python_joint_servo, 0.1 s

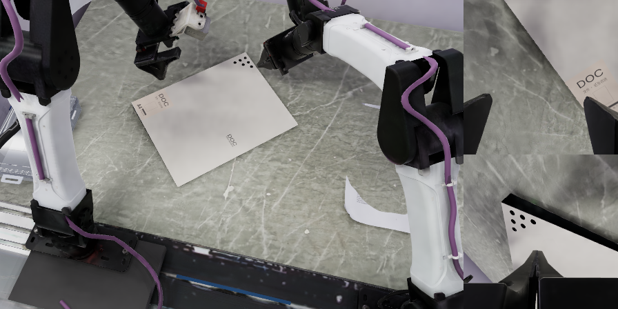R joints 32 139 115 -33 -5 78, 479 51 62, 42 37 -83, -58 -60 -56, 0. L joints -1 117 96 -62 24 82, 414 263 92, 9 -40 -91, -99 -11 -5, 90. Camera -111 -5 712, 46 10 -88, 22 -97 0
right.servo_j([0.559, 2.425, 2.005, -0.569, -0.087, 1.365])
right.gripper.move(0.000)
left.servo_j([-0.016, 2.050, 1.679, -1.088, 0.412, 1.430])
left.gripper.move(0.090)

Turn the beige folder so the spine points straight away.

right.servo_j([0.603, 2.568, 2.148, -0.453, -0.055, 1.513])
left.servo_j([-0.007, 2.154, 1.793, -1.184, 0.373, 1.576])
